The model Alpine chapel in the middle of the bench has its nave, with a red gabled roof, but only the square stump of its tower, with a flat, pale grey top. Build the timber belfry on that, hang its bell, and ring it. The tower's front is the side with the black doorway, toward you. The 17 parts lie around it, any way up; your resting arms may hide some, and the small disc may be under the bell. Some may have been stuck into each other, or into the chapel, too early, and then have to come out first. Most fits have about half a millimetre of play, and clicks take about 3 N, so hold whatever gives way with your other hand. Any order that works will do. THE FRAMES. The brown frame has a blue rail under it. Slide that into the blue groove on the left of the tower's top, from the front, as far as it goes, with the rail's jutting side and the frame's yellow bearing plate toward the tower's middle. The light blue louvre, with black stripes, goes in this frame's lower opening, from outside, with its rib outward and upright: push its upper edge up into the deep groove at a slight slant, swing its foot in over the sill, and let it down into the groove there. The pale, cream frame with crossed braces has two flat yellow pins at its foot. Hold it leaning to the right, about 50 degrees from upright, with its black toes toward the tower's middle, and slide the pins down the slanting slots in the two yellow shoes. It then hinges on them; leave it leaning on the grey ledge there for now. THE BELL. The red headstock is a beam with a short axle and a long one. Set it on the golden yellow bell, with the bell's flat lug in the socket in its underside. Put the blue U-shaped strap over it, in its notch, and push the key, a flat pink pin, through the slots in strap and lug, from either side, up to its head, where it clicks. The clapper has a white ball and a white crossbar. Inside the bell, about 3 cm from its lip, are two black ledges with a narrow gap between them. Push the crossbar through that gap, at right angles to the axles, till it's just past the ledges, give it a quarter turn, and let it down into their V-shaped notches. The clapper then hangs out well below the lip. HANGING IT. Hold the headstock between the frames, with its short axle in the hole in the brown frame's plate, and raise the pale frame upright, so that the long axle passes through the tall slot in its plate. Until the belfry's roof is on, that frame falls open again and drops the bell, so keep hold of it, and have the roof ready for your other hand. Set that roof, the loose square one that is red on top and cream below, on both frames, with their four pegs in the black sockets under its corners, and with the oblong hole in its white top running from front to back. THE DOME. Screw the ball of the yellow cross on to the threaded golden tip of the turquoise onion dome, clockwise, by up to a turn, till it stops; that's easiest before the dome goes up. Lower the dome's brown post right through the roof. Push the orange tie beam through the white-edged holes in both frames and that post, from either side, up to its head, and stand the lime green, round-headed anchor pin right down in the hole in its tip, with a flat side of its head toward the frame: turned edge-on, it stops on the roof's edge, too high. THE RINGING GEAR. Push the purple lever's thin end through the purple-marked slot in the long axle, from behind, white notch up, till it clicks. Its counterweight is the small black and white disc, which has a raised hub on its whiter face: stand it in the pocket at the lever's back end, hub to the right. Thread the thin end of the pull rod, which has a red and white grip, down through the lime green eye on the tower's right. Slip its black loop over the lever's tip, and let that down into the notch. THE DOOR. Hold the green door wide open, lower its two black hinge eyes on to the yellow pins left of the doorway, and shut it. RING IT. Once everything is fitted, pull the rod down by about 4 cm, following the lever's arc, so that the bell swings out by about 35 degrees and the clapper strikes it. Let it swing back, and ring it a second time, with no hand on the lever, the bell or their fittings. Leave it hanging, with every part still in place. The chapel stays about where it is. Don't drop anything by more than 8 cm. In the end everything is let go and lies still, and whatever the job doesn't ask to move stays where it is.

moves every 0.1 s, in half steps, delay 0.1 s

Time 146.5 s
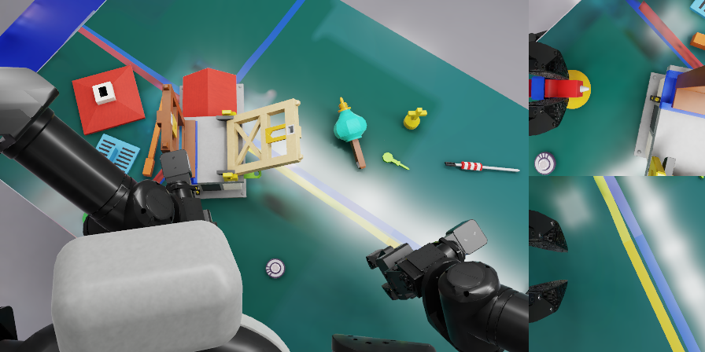C572 R555757277492600506551509414036e598629228 L464757294498600500598502522022e407635313

R581506486505494487500
R548504486503496493500
R551504490503496493500
R561506488504494491500
R581506486506494489500
